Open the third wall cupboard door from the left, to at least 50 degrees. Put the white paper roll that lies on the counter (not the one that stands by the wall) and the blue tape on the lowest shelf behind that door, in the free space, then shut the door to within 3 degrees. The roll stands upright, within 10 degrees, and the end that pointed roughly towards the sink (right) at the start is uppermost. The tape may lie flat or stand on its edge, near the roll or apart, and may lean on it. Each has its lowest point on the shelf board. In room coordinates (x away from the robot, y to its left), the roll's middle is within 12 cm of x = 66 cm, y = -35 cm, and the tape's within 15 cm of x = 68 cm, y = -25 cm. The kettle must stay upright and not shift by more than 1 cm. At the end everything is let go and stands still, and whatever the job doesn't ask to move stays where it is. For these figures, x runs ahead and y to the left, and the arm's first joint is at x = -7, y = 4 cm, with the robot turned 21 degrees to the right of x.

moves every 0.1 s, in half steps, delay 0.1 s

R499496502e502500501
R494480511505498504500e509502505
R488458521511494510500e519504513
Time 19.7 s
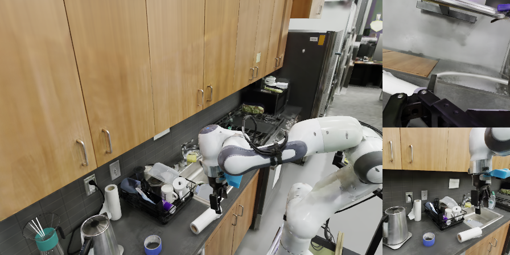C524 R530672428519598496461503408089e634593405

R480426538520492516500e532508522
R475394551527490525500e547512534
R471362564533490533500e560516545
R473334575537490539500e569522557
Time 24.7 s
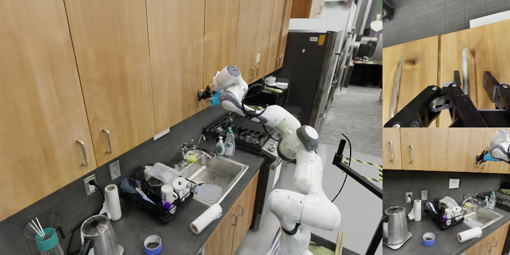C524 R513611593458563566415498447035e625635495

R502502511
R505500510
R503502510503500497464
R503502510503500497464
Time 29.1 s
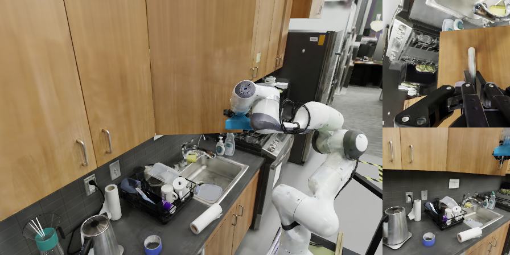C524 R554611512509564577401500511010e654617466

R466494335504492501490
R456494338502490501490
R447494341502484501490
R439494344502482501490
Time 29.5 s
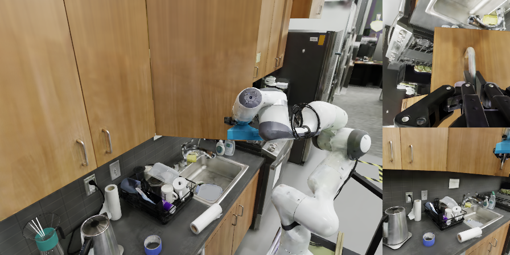C524 R550611490505563577400500506010e651612463

R436494358502480501490
R433496372502480501490
R442496401500484500490
R450496425497486501490
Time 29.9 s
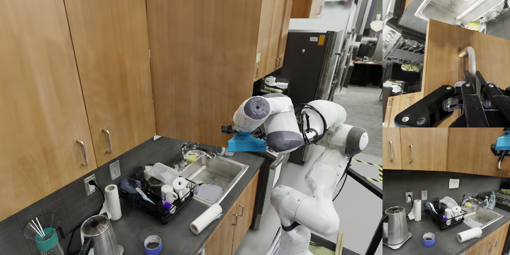C524 R542611471497561579400500496010e646608462

R466496454497492501490
R477496475
R485496488
R489496494
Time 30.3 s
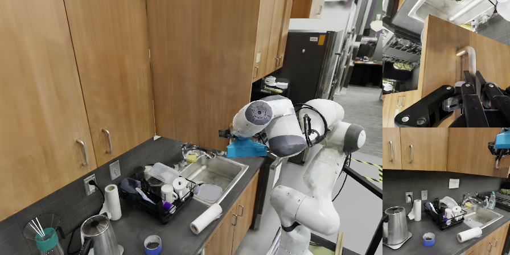C524 R539611466494561579400501492010e643605461

R489496494497500503514
R489496494497500503514
R489496494497500503514
R499500497498502499505
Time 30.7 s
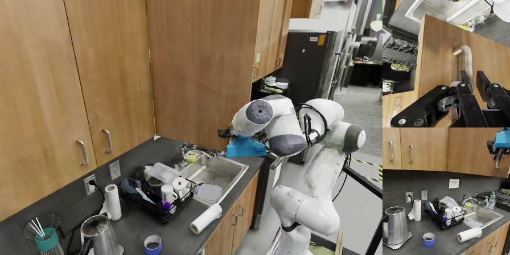C524 R538610465491562578400498490024e642605461

R504504499
R504506499
R504506499
R504506499
R504506499
R504506499
R504506499
R504506499
R504506499
R504506499
R504506499
R504506499
R504506499
R504506499
R504506499
R505498487
R505488474
R503480450499494496500
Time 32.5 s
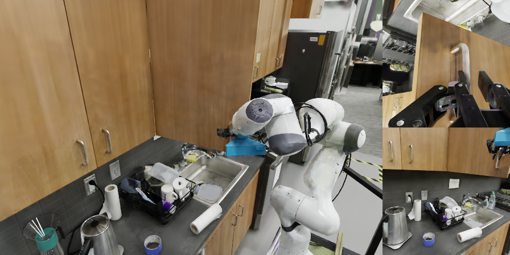C524 R537609465492562578400499491024e642604460

R502476429499486496500
R498500429499472491500
R493526438500460489500
R485564465498446487500
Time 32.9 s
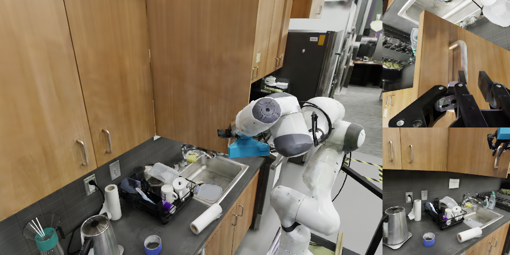C524 R535606455484561577402500480024e640604461

R480596484499436485500
R475622504499428485510
R469634514498424487510
R450634514500424489507
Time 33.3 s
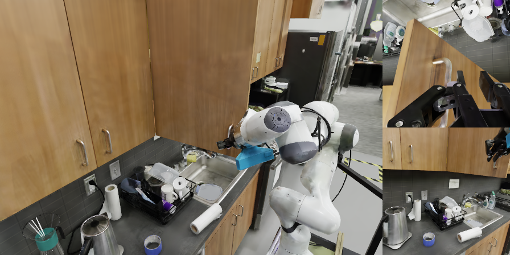C524 R529618452468564570413508452034e640612470

R437630505501426490500
R424610492503440491500
R419590484505452491500
R415596482504464495500
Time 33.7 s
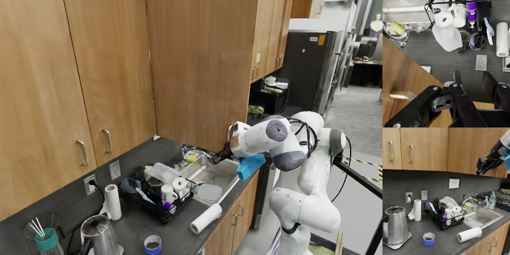C524 R517633453452566558431512428034e639624483

R414606486503472497500
R415632493501474498500
R420648497498476499500
R424660498496476501500
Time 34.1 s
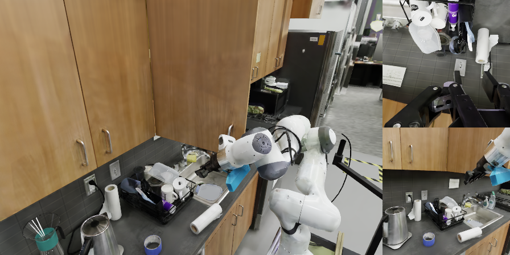C524 R503649452446566551441514420034e634628488

R429662498495478502500
R434664495492478506500
R434664493490480505500
R437664492489480507500
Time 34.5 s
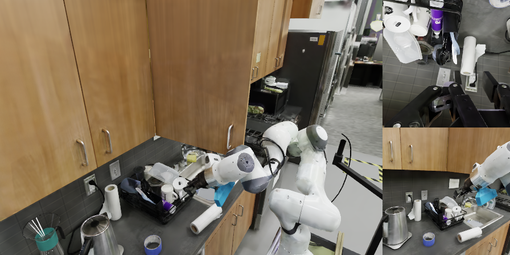C524 R490673454440567544450512414034e629632492

R435662492490482505500
R435660492490482505500
R432660493490482505500
R429654496490484505500
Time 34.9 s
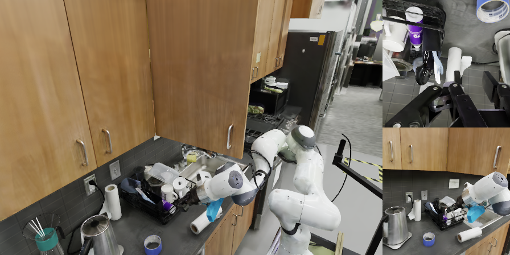C524 R481697454435568534459507409034e622638497

R428652500490484505500
R434634500490486505500
R439618497490488505500
R451586493490490505500
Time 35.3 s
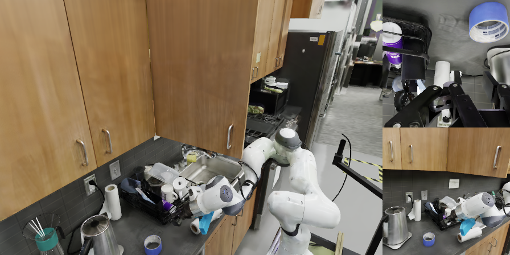C524 R472719456432568528466504406034e613645500

R462562488490492505500
R474534484492496506500
R485516484492498506500
R491506484492498506500
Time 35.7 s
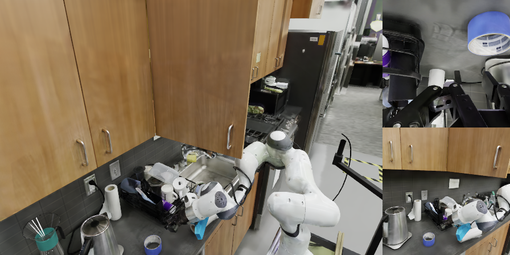C524 R468727457431568525469503405034e608648501

R495502483492500504500
R497500486492500504500
R497500484492500504500
R497500486494500504500
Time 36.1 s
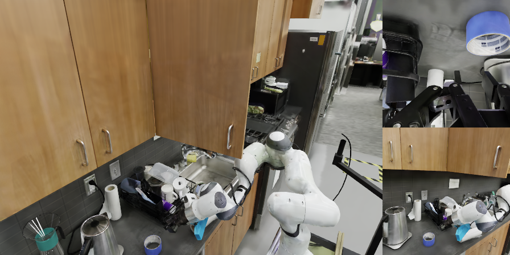C524 R467727456430568524469502405034e607650502

R498502489
R500502494
hold
hold
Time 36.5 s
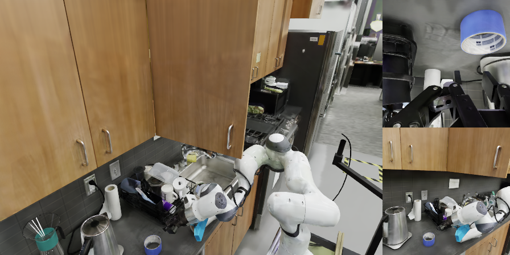C524 R467727454429567522469499405034e608653502

R503498503
R504498506
R504498506
R504498506
R504498506
R504498506
R505498504
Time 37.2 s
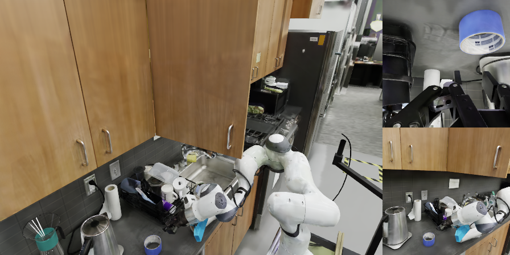C524 R467727454429567522469499405034e608653503

R503498503
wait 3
R488510504
R476524508
R451552512
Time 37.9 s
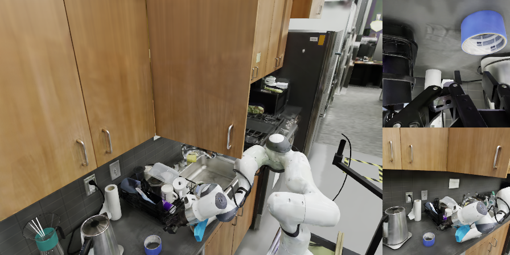C524 R467727455429567523469500405034e607654503

R429580515
R415600512
R409610506494498500500e397562497
R420598497489498500500e408554495
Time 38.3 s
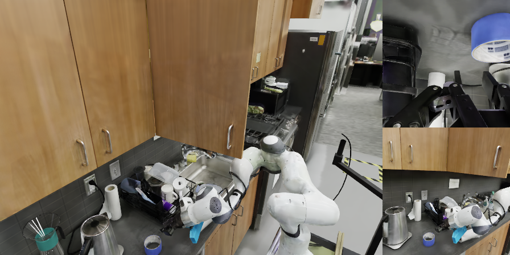C524 R460737460430567526468504405034e600656503

R434584493489498500500
R450562493489498502500
R460550494490498503500
R471538492490498503500e468516495
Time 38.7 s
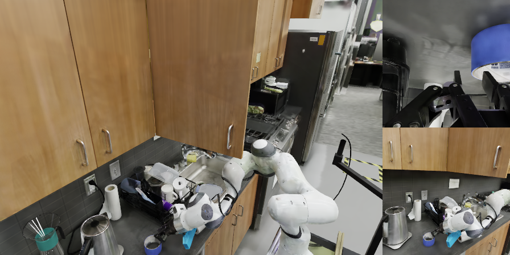C524 R453747461430567526469504405034e591660502

R478528490490500503500e474510495
R481520489490500503500
R483514489493500502500
R484512490493498502500
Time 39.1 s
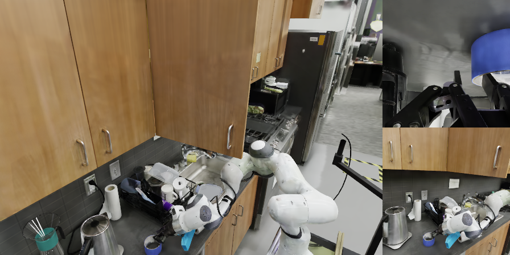C524 R453748461430567525468503405034e590661502

R484512490493498502500
R487512493495498502466
R491508497497500501466
R494504498497500501469
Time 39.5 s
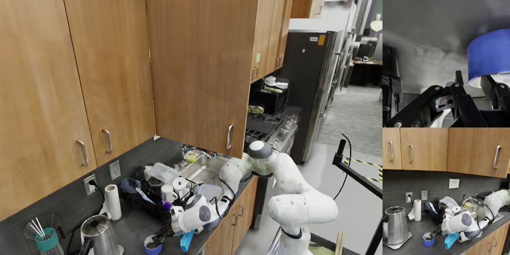C524 R451750460430567523469500405020e588661501

R497500497498500499480
R501500498500500500491
R502500501500500500492
R502500501500500500492
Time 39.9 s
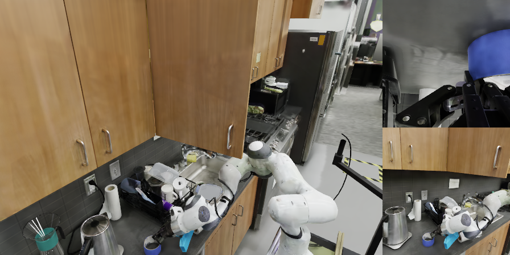C524 R450750459430567523469500405008e588661501

R502500501500500500492
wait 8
R504484499
R504468499
R510428501
R516390504497500501492
R527356520494502500492
R538340535492502499492
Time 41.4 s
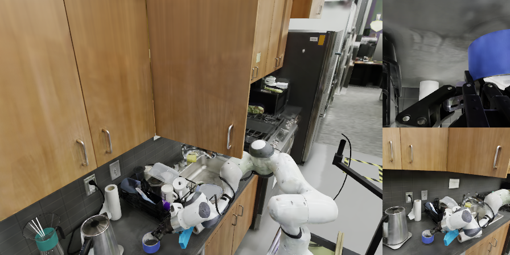C524 R450739460428566521468495405008e593658502

R549346564487502500492
R556362586482502502492
R560394611475504504492
R561420626470506506492
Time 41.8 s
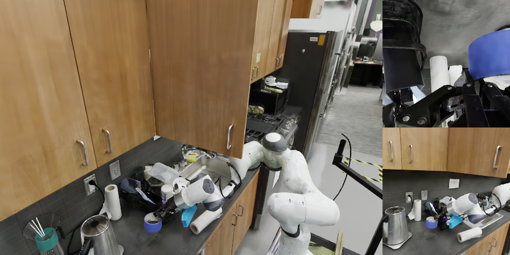C524 R455716473426565517466484407008e607650502

R556434633468506507492
R546438633469506508492e587506489
R534426629473506510492e569500486
R526416622480504510492
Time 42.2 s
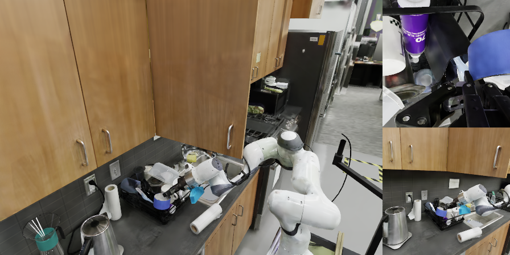C524 R464707496423563511462469413008e623648500

R518398610486504510492
R515386605492502510492
R513372594502502507492
R512364585506502506492
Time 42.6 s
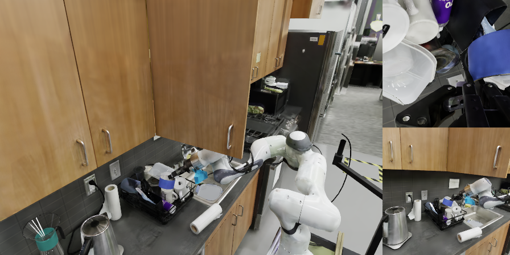C524 R469692516420559511460462417008e631646497

R515356571512498502492e521472484
R516356563515496495492
R520352552516492491492
R521350543517488489492
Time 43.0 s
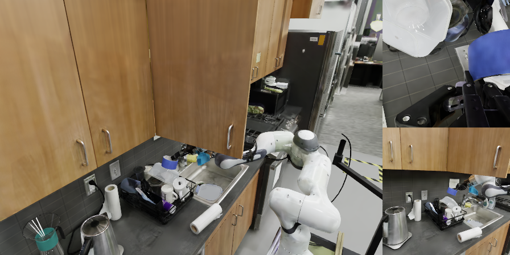C524 R472670530419556516460466415008e636643494

R521348535517484487492
R521348529516482485492
R522346523517480483492
R519344519517480483492
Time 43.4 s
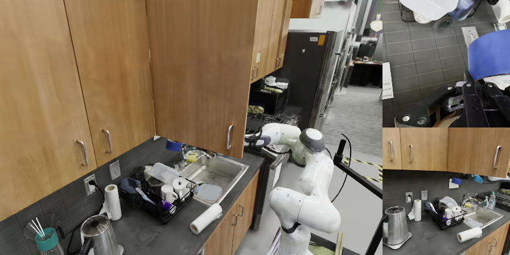C524 R478646540421558518462476410008e637639492

R516344514517478483492
R511342510518476481492e444448497
R506340506518474479492e429438496
R502338501518474479492
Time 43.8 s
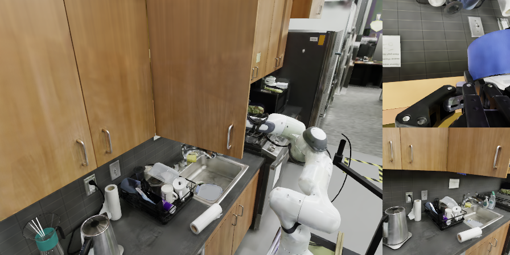C524 R486624547423561518467487406008e635635492

R496352494516476480492
R491364488515478482492
R484392479512480485492
R480414472509482486492
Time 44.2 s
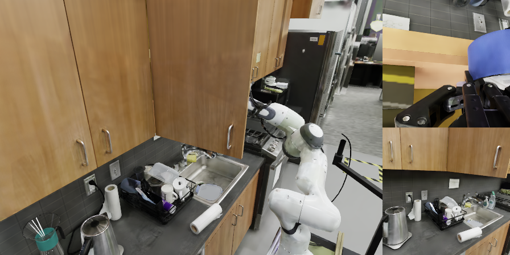C524 R490606552426564518474496404008e628629491

R477442464506486489492
R474460459503488492492
R474472454500490494492
R473478452500490494492
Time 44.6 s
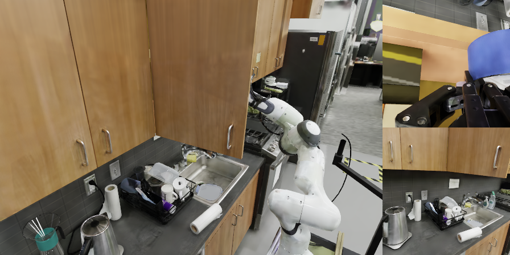C524 R490601554427566518475499403008e623626490

R473480450499490496492
R471480449499488496492
R476480455501492496492
R485484471501496496492
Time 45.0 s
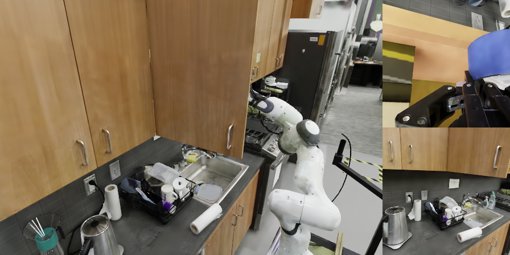C524 R488600550427567515479499402008e622624490

R496492488
hold
R504504506
R504506506
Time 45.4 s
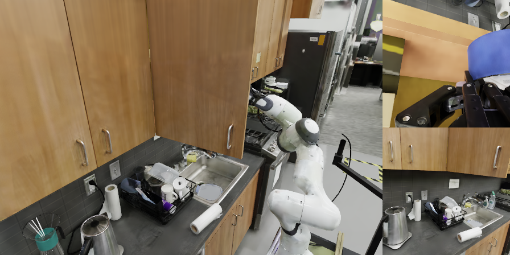C524 R487598547428568515479500402008e620622488

R501508503
R499508502
R500508500
R500506500
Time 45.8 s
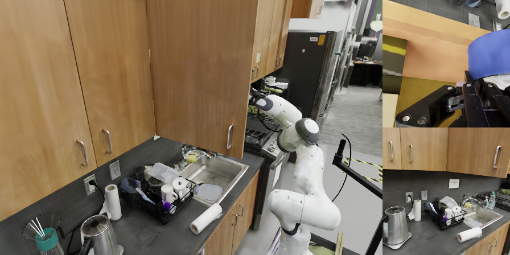C524 R487598548428568515479500402008e620622488

R499504497
R499502497
R499502496
R499500496
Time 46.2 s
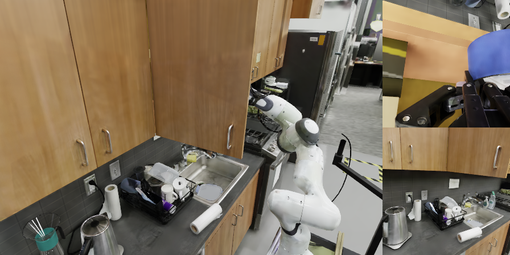C524 R487599548428568515479499402008e621622489

hold
R501496498
R500494500
R500494500
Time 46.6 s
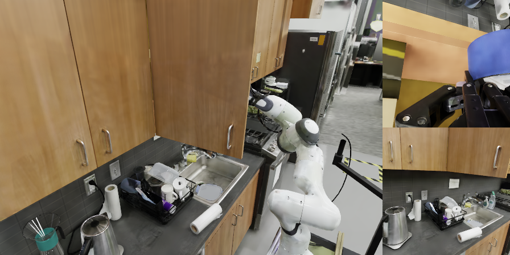C524 R487599548428568515479499402008e621623489

R500496500
hold
hold
hold
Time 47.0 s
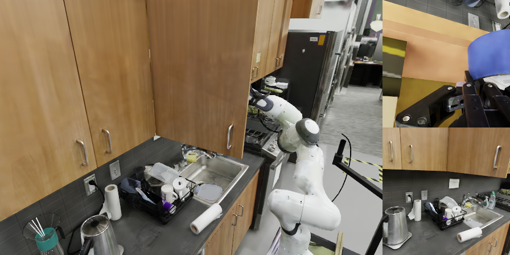C524 R487599548428567515479499402008e620623489

hold
R485500501
R471500504
R439502510
R409504516
R382506526
R369504534503502497492
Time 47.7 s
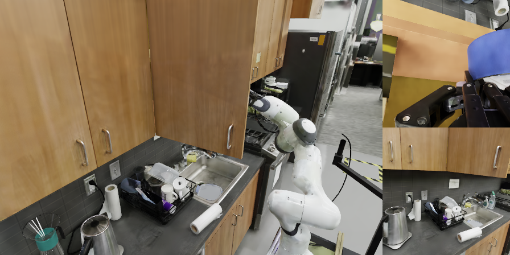C524 R478601547426566512482497402008e614623490

R367504539506504496492
R369500544508506496492
R386502544508508496492
R403504544510508497492
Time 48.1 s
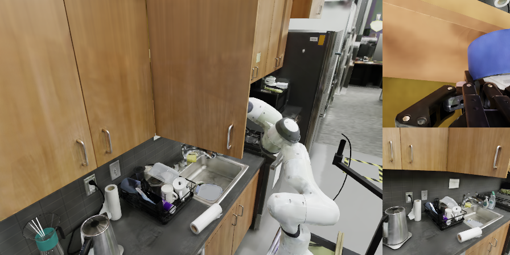C524 R458606549426567509484495401008e597624490

R432504541510508497492
R455502537510508497492
R477500534510508497492
R487500529510508497492
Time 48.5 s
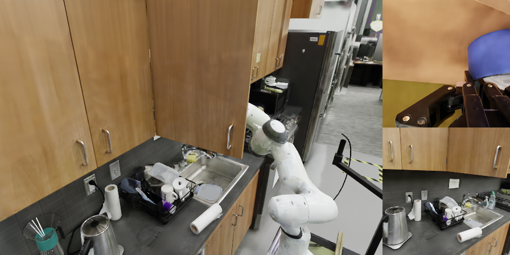C524 R448609551426566509483495401008e585626489

R495500526508508494492
R498500523508506494492
R498500523508506494492
R499500521508506494492
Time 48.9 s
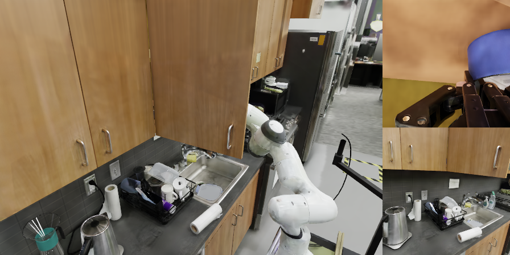C524 R448609551426566510483496402008e584626489

R499500521508506494492
R499500521508506494492
R500500519508506494492
R502502518506506494492
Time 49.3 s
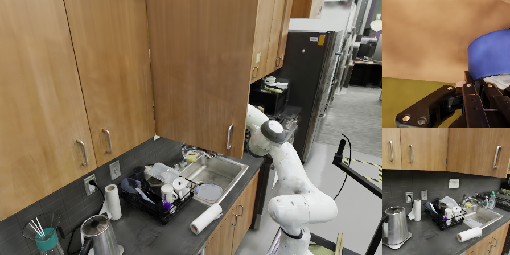C524 R447609552426566511483496402008e584626488

R503502516506506494518
R503502514506504496518
R504500512506504496518
R504494506503502497508
